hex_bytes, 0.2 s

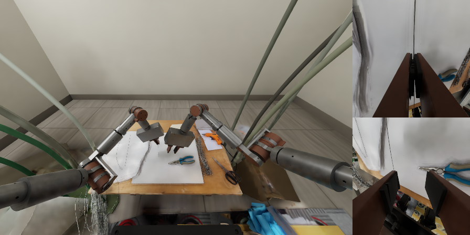R -26 574 434, -41 91 -10, 88 42 20, 36. L -125 621 536, 33 94 7, 93 -34 12, 2. Base. Camera 699, 0 61 79, 100 0 0

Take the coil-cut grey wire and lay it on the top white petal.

8008008008008008007EC9453667049A78227DFFFF800800800
